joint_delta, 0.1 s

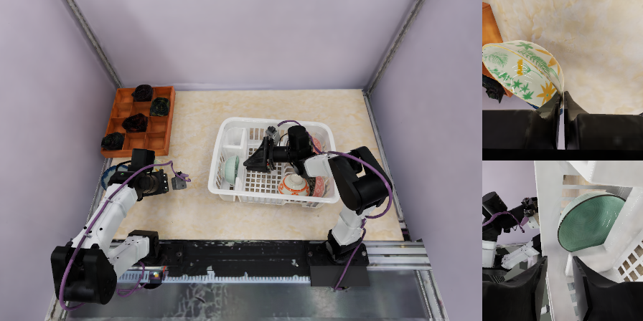R joints 22 101 42 34 -58 63, 284 -18 134, 14 97 -22, 4 -23 -97, 34. L joints -4 57 36 -46 -6 77, 218 338 94, 38 7 -92, -91 -16 -39, 4. Camera -154 -17 947, 48 3 -87, 0 -100 -3

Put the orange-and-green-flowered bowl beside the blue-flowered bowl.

L498502501493500497496
